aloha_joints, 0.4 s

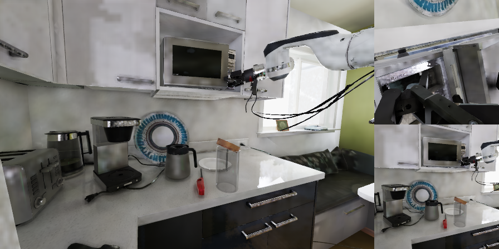R joints 7 13 -8 -71 72 132 -59, 783 131 567, 70 68 -20, -64 73 24, 88. Camera 49 668 368, 93 -35 -9, -35 -94 1
[0.122, 0.228, -0.146, -1.242, 1.250, 2.309, -1.030, 1.00]

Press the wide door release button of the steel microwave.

[0.126, 0.218, -0.151, -1.256, 1.250, 2.309, -1.033, 1.00]
